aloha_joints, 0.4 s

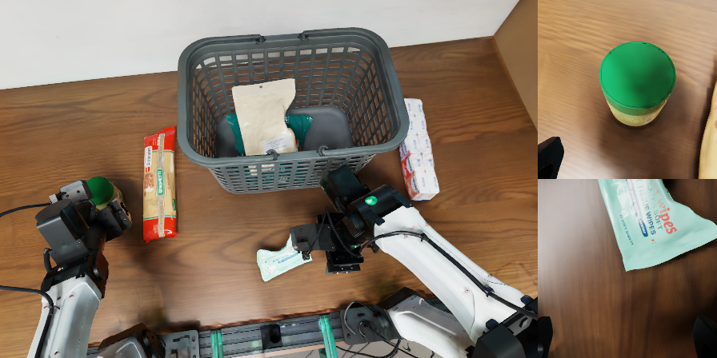R joints 22 71 42 -58 -15 -67, 155 -139 88, -5 25 -97, 100 1 -5, 86. L joints 17 65 25 -2 0 -1, 301 345 108, 72 22 -66, 30 -96 0, 97. Camera 21 -1 830, 39 -5 -92, -13 -99 0
[0.290, 1.130, 0.437, -0.039, 0.003, -0.015, 0.88, 0.380, 1.232, 0.728, -1.016, -0.269, -1.165, 0.78]

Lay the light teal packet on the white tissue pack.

[0.290, 1.130, 0.437, -0.039, 0.003, -0.015, 0.89, 0.494, 1.332, 0.820, -0.974, -0.315, -1.234, 0.78]
